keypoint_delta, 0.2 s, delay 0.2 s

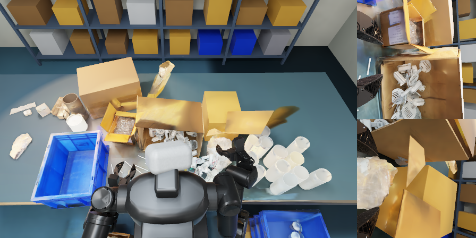R 304 1099 583, -21 56 80, 96 -5 29, 92. L -269 1123 450, 18 31 93, 98 5 -20, 56. Camera 1315, 2 82 57, 100 -2 0

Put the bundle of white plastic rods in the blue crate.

L467498534517545453591535471
